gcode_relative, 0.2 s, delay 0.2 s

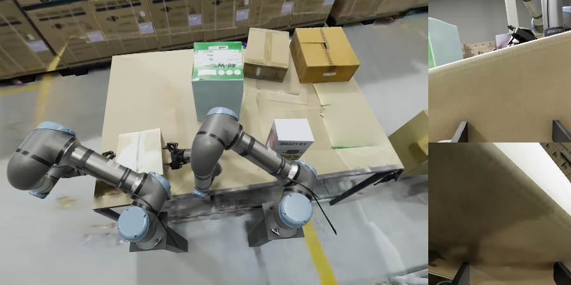R 405 262 105, 29 84 -46, 79 6 61, 88. L 382 499 111, 9 -100 -1, -99 -9 -15, 88. Camera -160 -6 1236, 48 -2 -87, -8 -100 -3

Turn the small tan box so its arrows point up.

T1 G91 G1 X0.2 Y0.0 Z-4.1 A0.2 B-1.5 C0.0 S87.6
T2 G91 G1 X0.6 Y0.1 Z-4.0 A0.3 B-1.5 C0.0 S87.6
